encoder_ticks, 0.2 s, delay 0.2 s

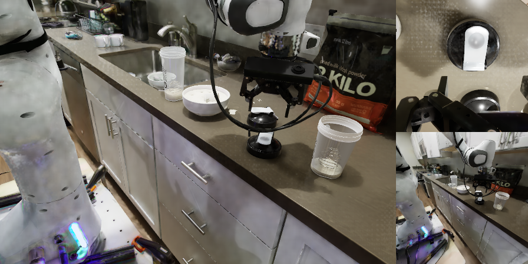R joints -17 -4 1 -135 10 138 -55, 502 -125 110, 13 9 -99, -54 84 0, 88. Camera -30 -484 416, 55 66 -51, 78 -63 2
1855,2005,2055,506,2165,3614,1417,88

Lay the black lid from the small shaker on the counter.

1853,2010,2057,518,2154,3607,1432,88
